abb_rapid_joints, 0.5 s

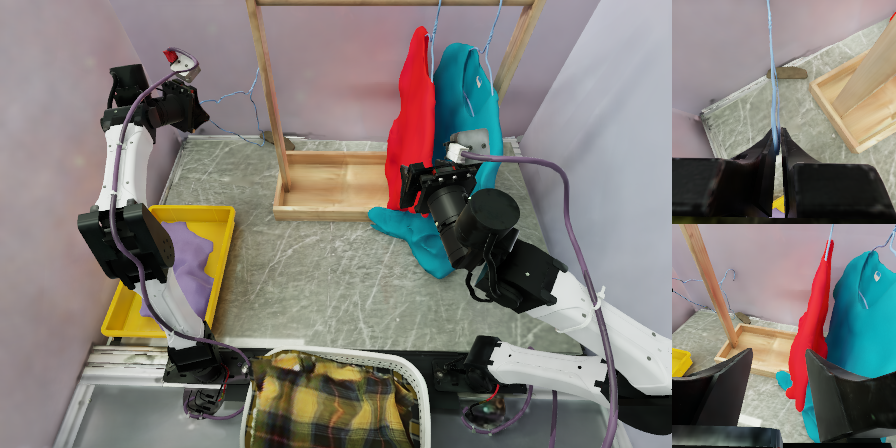R joints 58 52 65 -8 45 -3, 245 -133 425, 97 23 7, 23 -97 0, 60. L joints 14 108 111 -34 36 26, 519 346 306, 82 -40 -41, -48 -87 -11, 3. Camera -185 -11 884, 56 4 -83, 3 -100 -2
T_ROB_R: MoveAbsJ [58.1,52.1,65.2,-8.2,44.9,-3.3], vmax, fine, tool0;
T_ROB_R: g_MoveTo 60.3;
T_ROB_L: MoveAbsJ [14.2,107.9,110.7,-33.5,36.2,25.9], vmax, fine, tool0;
T_ROB_L: g_MoveTo 3.2;

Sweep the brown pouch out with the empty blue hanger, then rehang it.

T_ROB_R: g_MoveTo 61.6;
T_ROB_L: MoveAbsJ [14.2,107.4,110.2,-31.4,36.2,25.8], vmax, fine, tool0;
T_ROB_L: g_MoveTo 0.0;
